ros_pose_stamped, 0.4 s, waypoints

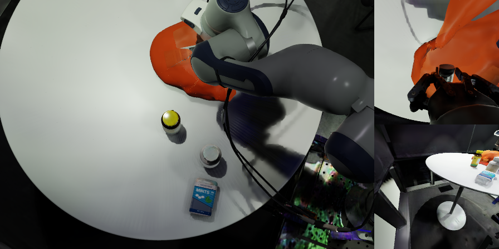R 581 -237 23, 14 10 -98, -54 84 0, 56. Camera 451 212 1494, 7 -17 -98, -94 -35 0
pose: {position: {x: 0.5810, y: -0.2369, z: 0.0231}, orientation: {x: -0.279, y: 0.956, z: 0.026, w: 0.083}}
gripper: {position: 0.0562}

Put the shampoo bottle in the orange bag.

pose: {position: {x: 0.5836, y: -0.2373, z: 0.0267}, orientation: {x: -0.278, y: 0.956, z: 0.024, w: 0.084}}
gripper: {position: 0.0560}
